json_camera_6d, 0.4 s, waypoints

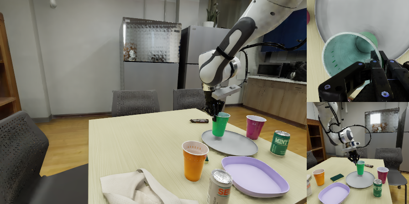R 325 89 787, 23 92 31, -89 33 -31, 8. Camera 403, 3 -97 -26
{"arm": {"position": [0.325, 0.089, 0.787], "rotation": [0.385, 0.207, -0.899, -0.894, 0.327, -0.308], "gripper": 0.008}}

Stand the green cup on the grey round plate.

{"arm": {"position": [0.329, 0.101, 0.797], "rotation": [0.399, 0.206, -0.894, -0.889, 0.327, -0.321], "gripper": 0.008}}
